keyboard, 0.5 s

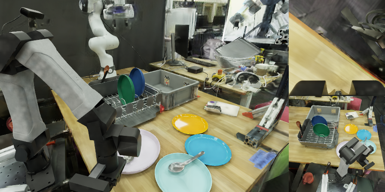R -105 461 358, -2 100 -10, -96 1 29, 8. Camera 487, -2 42 91, 100 4 0

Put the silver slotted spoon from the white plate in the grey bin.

> d9 r78 w23 k1 q12 l6 x8
